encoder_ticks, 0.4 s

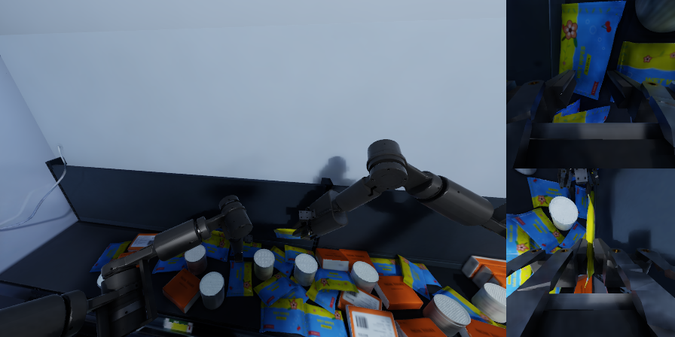R joints -5 62 27 -101 72 88 -18, 539 -157 205, 42 32 -85, 91 -12 40, 7. L joints -138 -112 152 -62 -18 92 23, 603 46 26, 31 -5 -95, -95 -4 -31, 45. Torso joints 285. Base. Camera 107 -1 653, 90 -1 -44, 0 -100 1
1988,2759,2351,894,2871,3052,1842,7,476,776,3780,1347,1839,3094,2312,45,285,0,0,2048

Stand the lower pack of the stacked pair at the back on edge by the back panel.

1988,2759,2351,894,2871,3052,1842,2,479,778,3781,1349,1843,3089,2313,44,285,0,0,2048
